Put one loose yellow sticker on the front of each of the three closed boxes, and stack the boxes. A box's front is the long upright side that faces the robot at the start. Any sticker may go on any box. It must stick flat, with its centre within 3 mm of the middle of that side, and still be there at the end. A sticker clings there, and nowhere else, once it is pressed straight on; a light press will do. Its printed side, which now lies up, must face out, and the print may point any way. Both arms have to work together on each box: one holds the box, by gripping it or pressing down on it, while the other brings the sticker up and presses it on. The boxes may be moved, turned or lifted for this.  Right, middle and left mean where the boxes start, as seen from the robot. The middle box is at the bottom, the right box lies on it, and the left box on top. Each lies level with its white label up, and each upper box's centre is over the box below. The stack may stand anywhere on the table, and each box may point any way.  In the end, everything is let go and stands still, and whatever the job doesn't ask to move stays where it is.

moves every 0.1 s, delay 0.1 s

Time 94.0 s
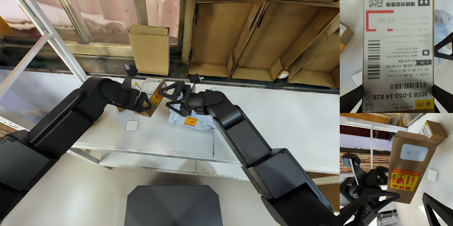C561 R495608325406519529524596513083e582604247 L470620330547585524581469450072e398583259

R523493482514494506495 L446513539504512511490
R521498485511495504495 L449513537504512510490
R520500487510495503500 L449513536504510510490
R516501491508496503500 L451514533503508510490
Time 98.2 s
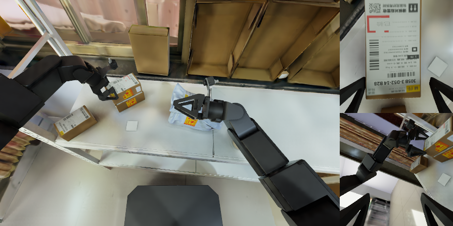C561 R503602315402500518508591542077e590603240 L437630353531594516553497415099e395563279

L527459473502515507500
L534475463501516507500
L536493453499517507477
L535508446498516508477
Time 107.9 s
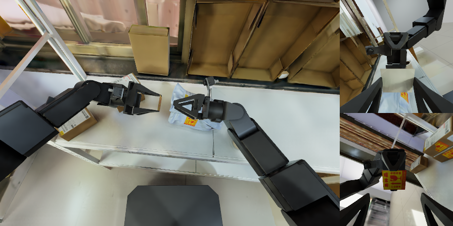C561 R503602315402500518508591542077e590603240 L492602316598501482483542411047e398574272

hold
hold
R496499500
R492499501
R486498500
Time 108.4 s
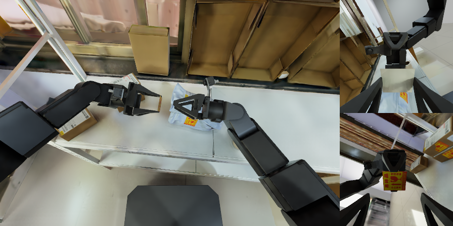C561 R503602315402500519508591542077e590603240 L492602316598501482483542411047e398574271

R481498501501500501500
R477497500
R474496500500499503500
R478495501
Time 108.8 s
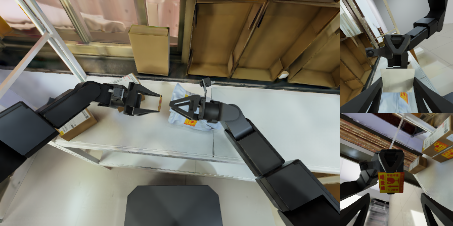C561 R499604315402500519509591541077e588604241 L492602316598500482483542411047e398574271

R481495503
R484494503
R484494502
R487494501
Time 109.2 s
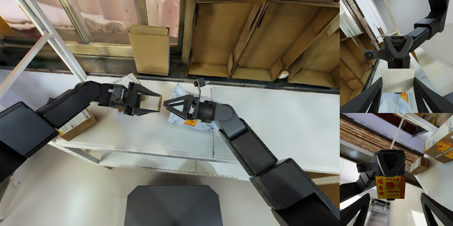C561 R495604316402500519508591541077e585604242 L492602316598500482483542411047e398574271

R488494501
R490494501
R490494501
R491494501
R491494501
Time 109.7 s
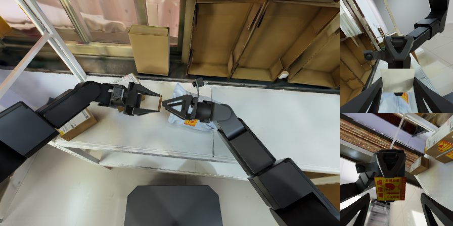C561 R494604316402500519508591541077e584605242 L492602316598500482484542411047e398574271

R493495501
R497498501
hold
hold
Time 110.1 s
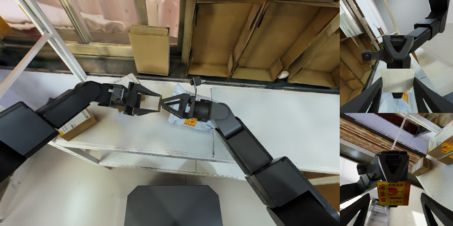C561 R493603316402499519507591542077e583605243 L492602316598500482484542411047e398574271

hold
R498499500500500500495
R497498500500500500495
R497498499500500500495
R497497499501500500495
R498497499501500501495
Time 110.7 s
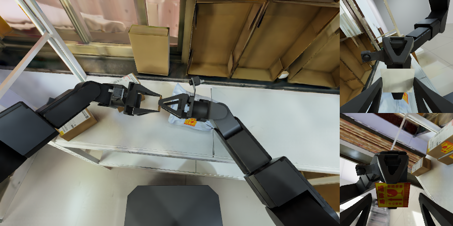C561 R492603316402500519508591541068e582605243 L492602316598500482484542411047e398574271

R498496499500500501495
R499498499500500500495
R500497499
R500497499
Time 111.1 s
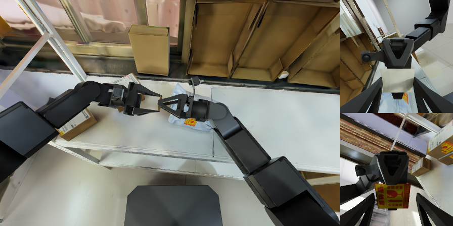C561 R491603316402499519508591541062e582605243 L492602316598500482483542411047e398574271

R500497499
hold
hold
R500498499
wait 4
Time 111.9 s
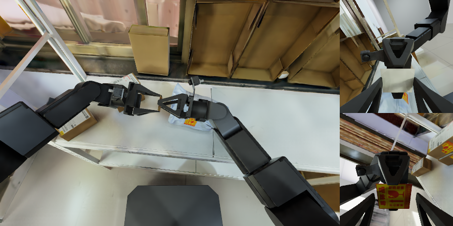C561 R491602316402499519507591542062e582605243 L492602316598500482483542411047e398574271

hold
R501500500
R502499499
R502499499
R503499500
R503501500
R503501501
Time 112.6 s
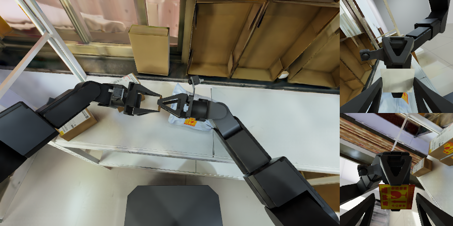C561 R491601316402499519507590542062e582605243 L492602316598500482484542411047e398574271

R502500501
R502501500
R502501500
hold
R502500501
R502501501
R503502501
R503502501
R503503500
R502503500
R502503500
R503502501
R503502501
R502502500
R502502500
R502501501
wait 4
R500501500500500500495
R501501500500500500495
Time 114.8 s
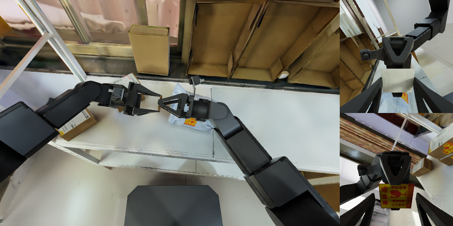C561 R491601316402499519507590542060e582605243 L492602316598500482484542411047e398574271

R500501500499500500495
R500500500499500500495
R500500500500500500495
R500500500500500500495
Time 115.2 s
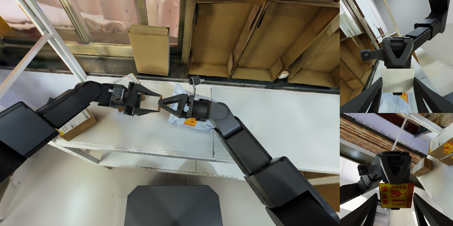C561 R492602316402499519507590542052e582605243 L492602316598500482483542411047e398574271

R500500500500500500495
R500499500500500500495
R499499500500500500495
R499498500501500500495
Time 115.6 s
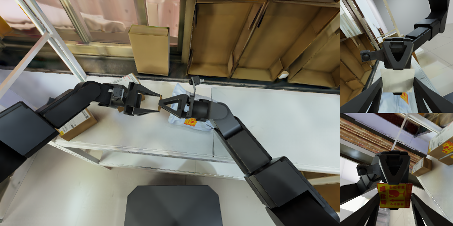C561 R492602316402499519507591542047e583605243 L492602316598500482483542411047e398574271

R499498499501500500495
R500499500500500500508
hold
hold
